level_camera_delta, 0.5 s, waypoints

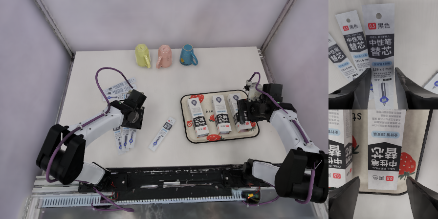R 362 818 379, -9 88 47, 98 1 17, 73. L -153 850 357, -2 93 36, 99 7 -13, 34. Camera 907, -1 89 46, 100 1 0

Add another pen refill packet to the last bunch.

R500500500500500500501 L607485486495539495495
